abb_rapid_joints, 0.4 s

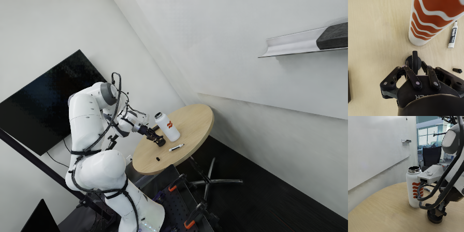R joints 54 41 24 -103 -49 130 -54, 219 595 57, 32 -10 -94, -30 -95 0, 46. Camera 269 -598 598, 12 92 -37, 77 -32 -55
MoveAbsJ [54.1,40.7,23.7,-103.4,-48.5,130.5,-53.8], vmax, fine, tool0;
g_MoveTo 46.5;

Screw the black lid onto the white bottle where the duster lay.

MoveAbsJ [54.1,40.6,23.8,-103.6,-48.5,130.5,-53.9], vmax, fine, tool0;
g_MoveTo 41.8;
